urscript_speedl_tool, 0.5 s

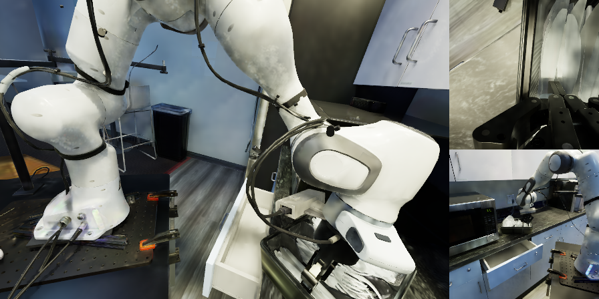R 215 384 226, -16 99 -5, 77 16 61, 0. Camera 431, 5 39 92, 99 -12 0

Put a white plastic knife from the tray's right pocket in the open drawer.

speedl(in_tool([-0.001, 0.009, -0.004, -0.01, 0.00, 0.00]), a=5)
rq_move(255)
